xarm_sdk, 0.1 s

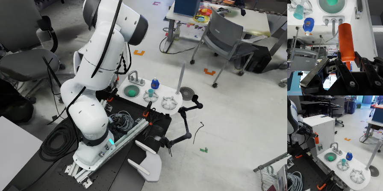R 465 228 330, 77 1 -63, -3 100 -2, 35. Camera -208 -369 1154, 55 29 -78, 47 -88 0
arm.set_servo_cartesian([465.0, 228.3, 329.5, -177.8, 50.7, -176.3])
arm.set_gripper_position(339)

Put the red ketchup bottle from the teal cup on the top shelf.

arm.set_servo_cartesian([448.3, 272.0, 331.3, -179.7, 51.9, -172.9])
arm.set_gripper_position(2)
